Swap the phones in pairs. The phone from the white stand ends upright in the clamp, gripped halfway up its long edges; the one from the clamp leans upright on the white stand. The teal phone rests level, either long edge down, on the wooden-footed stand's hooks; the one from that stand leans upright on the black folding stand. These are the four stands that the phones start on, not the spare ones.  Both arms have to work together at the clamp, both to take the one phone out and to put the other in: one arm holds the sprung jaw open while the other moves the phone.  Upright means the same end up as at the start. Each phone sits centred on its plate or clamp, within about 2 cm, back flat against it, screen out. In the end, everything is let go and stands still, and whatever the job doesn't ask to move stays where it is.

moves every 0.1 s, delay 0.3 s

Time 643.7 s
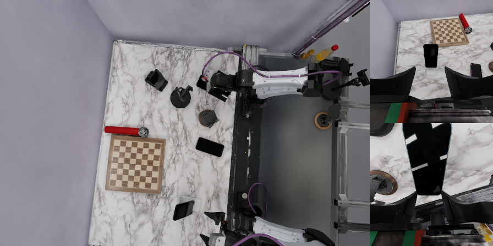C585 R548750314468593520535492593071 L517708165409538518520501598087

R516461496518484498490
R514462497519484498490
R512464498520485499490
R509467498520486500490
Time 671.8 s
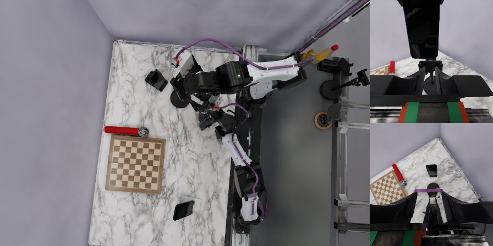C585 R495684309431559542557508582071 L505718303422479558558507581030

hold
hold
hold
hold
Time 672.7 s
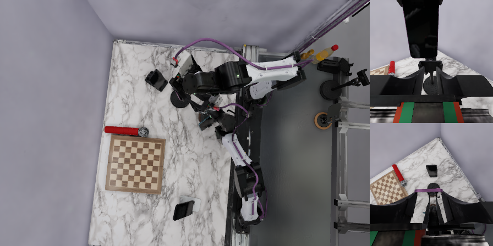C585 R495684309431559542557508582071 L505718303422479558558507581039

hold
L499501498500500500506
L498501497500500500506
L497500496500500500512
L497500495500500500512
L496500493500500500518
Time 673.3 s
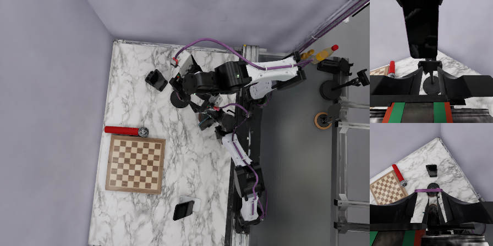C585 R495684309431559542557508582071 L505718303422479559558507581044

L496500493500500499514
L496500493499500499518
L496501493499500499514
L496500492499500499519
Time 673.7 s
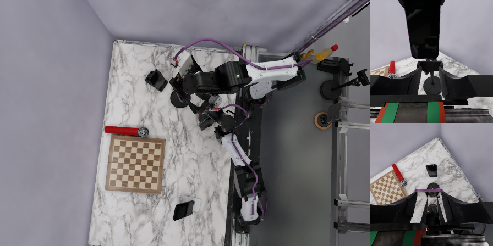C585 R495684309431559542557508582071 L505718302422478558558507581054

L496500492498500498515
L497501493498500498519
L498501495498500498515
L498501496498500498513
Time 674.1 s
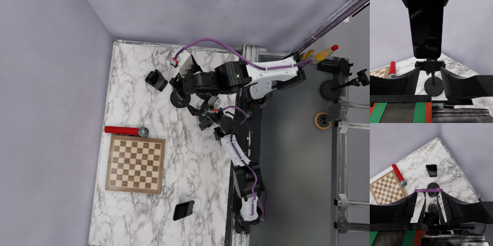C585 R495684309431559542557508582071 L504718301422477558558506581066

L500501497498500498509
L500501497498500498508
L500501497498500498508
L500501498498500498508
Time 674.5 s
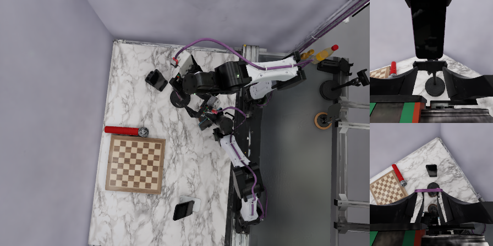C585 R495684309431559542557508582071 L503718300422477558558506581074

L500501499498500499512
L500501499498500500512
L500501499499499500511
L501501500499500500509
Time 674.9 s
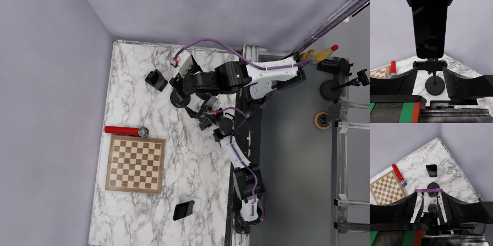C585 R495684309431559542557508582071 L503718299422478558559506581075

L501501500499500501508
L501501500499500501508
L501501500499500500508
L500501500499500500508
L500501500499499500508
L500501500499499500508
R500503498501501501490 L500501500499500500508
R501505497 L499500500499499501508
R501509496502502501490 L499501500499500501508
R501511496502504501490 L500501500500499500508
R501513494502504503490 L499500500500500500508
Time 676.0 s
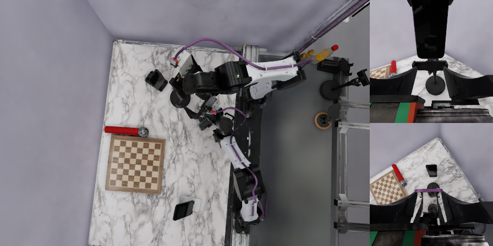C585 R495684309431559542557507582071 L503718299422479559559506581078

R502514494501504504490 L500500500500500500508
R503518495501504505490 L499500500500500501508
R504516496500504506490 L500500500500500501508
R505517496500503505490 L500500500500500500508
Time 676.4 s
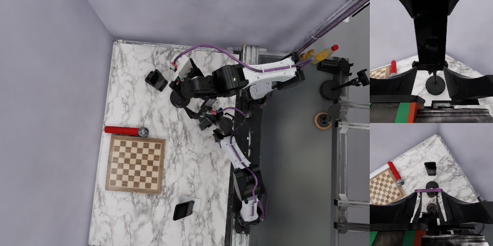C585 R495691307434561544557503582071 L503718299422479559559506581078

R505517496500503505490 L500500500500500500508
R504517497501503505490 L500500500500499500508
R504516496501503505490 L499500500500499500508
R502509498501503505490 L499500499501499500508
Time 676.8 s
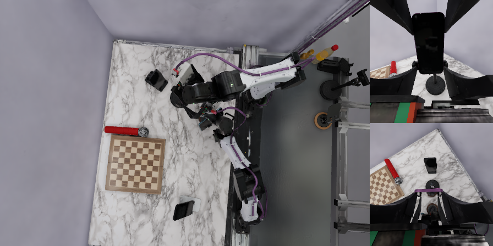C585 R497697306434561544558504582071 L503718299422479559559507580078

R502506499501503506490 L498500499501499500508
R501504500500503506490 L499500499501499500508
R502504499500503506490 L499500500501499500508
R501504499500503505490 L500500500501499500508
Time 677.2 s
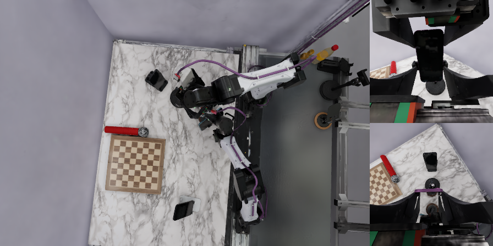C585 R498703304434561544557503582071 L503718300422479559559507580078

R501504499501503505490 L499500500501499500508
R501504499501503504490 L499500500501500500508
R501503499501503505490 L499500499501500500508
R501502499500503505490 L499500500501500500508
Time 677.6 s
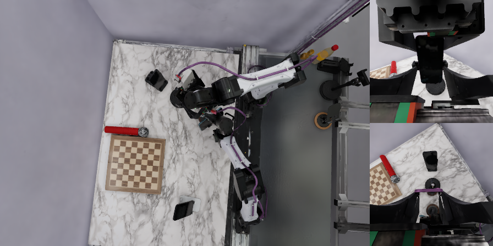C585 R498707304434561544558504581071 L503718299422479559559507580078

R502501500500503505490 L500500500501500500508
R502499500500502505490 L500500500500500500508
R501496500500502505490 L500500500500500500508
R501495500500502505490 L500500500501500500508
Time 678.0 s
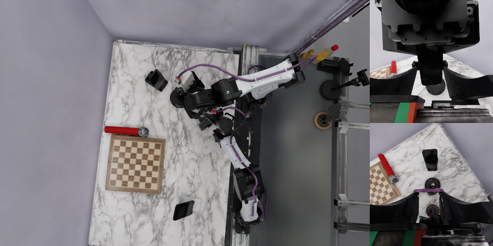C585 R498709304434561544558504581071 L503718299422479559559507580078

R501495500500502504490 L500499500501500500508
R501496500501502504490 L500500500500500500508
R501497500501502503490 L500500500500500500508
R501498500501502503490 L500500500500500500508
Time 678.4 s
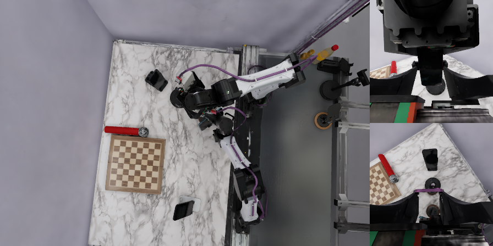C585 R498709304434560544558505581071 L503718299422479559559507580078

L500500500500500500508
L500500500500500500508
L500500500500500500508
L500499500500500500508
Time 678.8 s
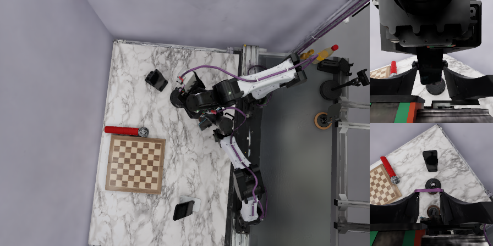C585 R498708304432558546559506580071 L503718299422479559559507580078

L500500500500500500508
L500500500500500500508
R500500500 L501500501500500500496
R501500501 L502500502
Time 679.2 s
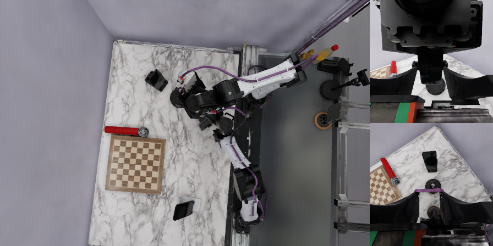C585 R498708304432557546560506580071 L503718299422479559559507580078

R502500502 L502500503500500500494
R502500503 L502500504
R502501504 L501499504501500500496
R502501504 L501499504
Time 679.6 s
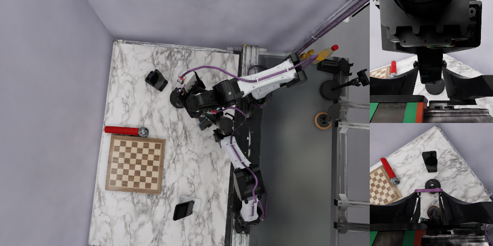C585 R498708304432557546560506580071 L503718299422479559559507580069

R502501504 L500499503
R502501502 L500499503
R502501502 L500499503
R502501501 L500499503
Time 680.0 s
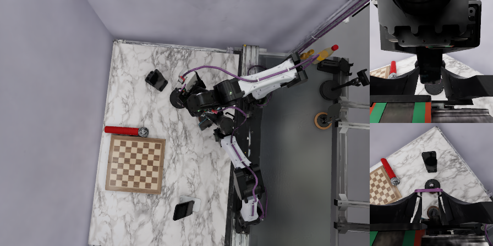C585 R499708304432557547560506580071 L504718300422479559559507581063

R502501501 L500499503
L500499502500500500487
L501499502500501500487
L501499502500501500490
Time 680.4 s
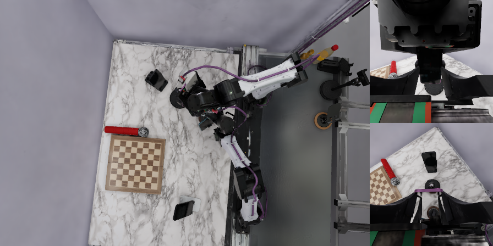C585 R499708304432556547560506580071 L504718300421479558558507581062

R502501499 L501497502
R502501499 L501496502
R502501499 L501496501
R502501499 L501496501
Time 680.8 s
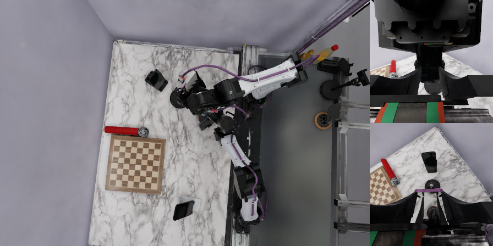C585 R499708305432557546560507580071 L504719301421479558558507581050

L501497501
L501497500
L500497500
L500497500
L500497500
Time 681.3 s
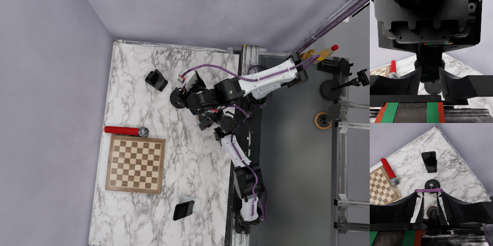C585 R499708305432557546559507580071 L504719301421479558558507581050

L500497500
L500497500
L500497500
L500497500
L500497500
L500497500
L500497500
L500498500
R501501500500500499517 L500498500
R501501500500500499517 L500498500
R500501500500500499516 L500498500
R496499499 L500498500
R492499498 L500498500
R492499498 L500498500
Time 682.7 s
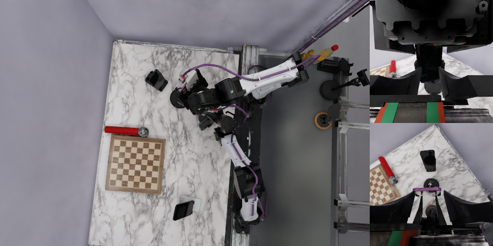C585 R501708305433558546559505580086 L504719301421480558558507581050

R492499498 L500498500
R492499497 L504496497
R493499498 L509495494
R498497497 L517493486
R504494495 L523490477
R511488492 L520486464
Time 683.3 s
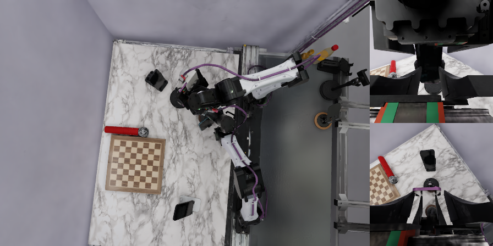C585 R500708305433558546559505580086 L504719301421480558558507581050

R518484489 L517481457503500501500
R519486492 L511481464504499501500
R520480498501503499500 L506484467505499501500
R519476503502504499500 L502489472505499501500
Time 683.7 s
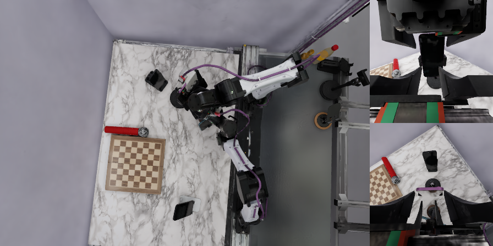C585 R500706302431558543557507582086 L508718293422483560559510580050

R518473504502504499500 L501496471
R516481504503504498500 L502496477
R515489506504503496500 L501493484503499501500
R513494507504503495500 L502493490504500501500
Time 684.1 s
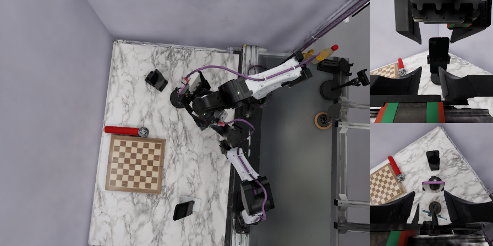C585 R502698299429557542557511582086 L510715285422482560559509580050

R511495507504503496500 L503496493503500501500
R509495506504503497500 L503498493
R509495506504503497500 L503498493
R508495505504502497500 L503499493
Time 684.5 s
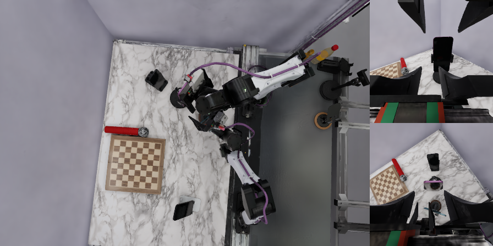C585 R504693299430557542557510581086 L509714283421481559558509581050

R508494505504502497500 L502498495
R508496505504502497500 L501496497
R508499505504502497500 L501496499
R508503506504502497500 L501498499
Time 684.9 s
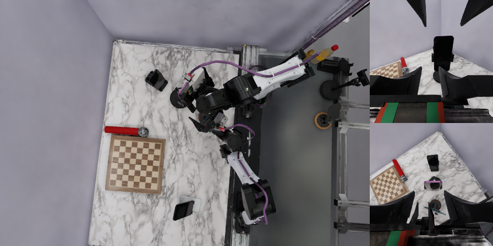C585 R504690299430557543558510581086 L510715281421481559558508581050

R507504506504502497500
R507504505503502497500
R507504505503502497500
R506503504503502498500
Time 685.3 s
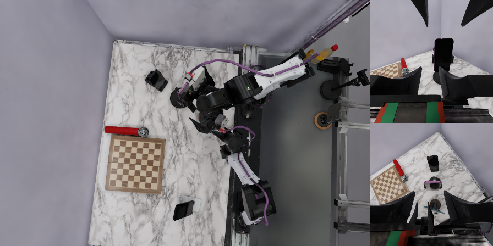C585 R504689299430557543558510581086 L510713281421479558558507581050

R504502503502502499500
R502502502
R501502501
hold
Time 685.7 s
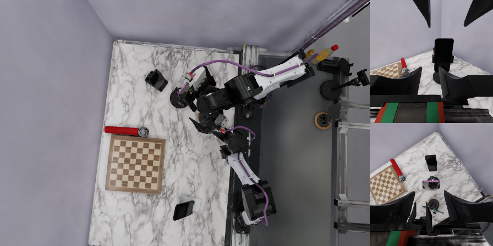C585 R506689300432558545559507581086 L510713281421479558558507581050

hold
hold
hold
hold
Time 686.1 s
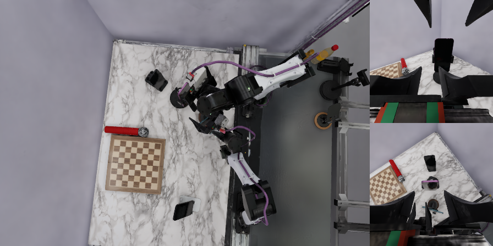C585 R506689300432557546560507580086 L510713281421479558558507581050

hold
hold
hold
hold
hold
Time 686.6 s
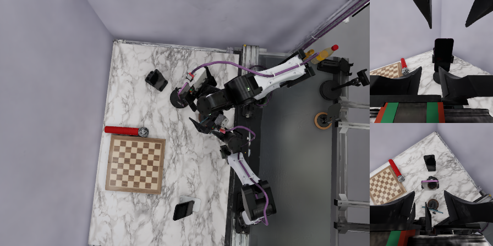C585 R506690300432557546560506580086 L510713281421479558558507581050

hold
hold
hold
hold
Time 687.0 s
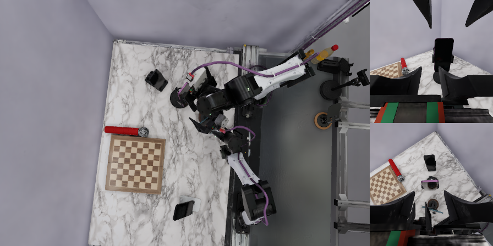C585 R506690300432557546560506580086 L510713281421479558558507581050

hold
hold
hold
hold
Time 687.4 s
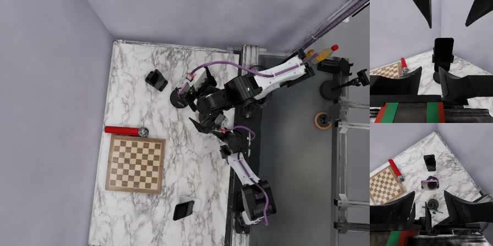C585 R506690300432557546560506580086 L510713281421479558558507581050

hold
hold
hold
hold
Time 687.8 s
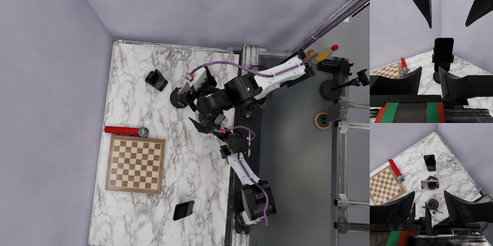C585 R506690300432557546560506580086 L510713281421479558558507581050

done
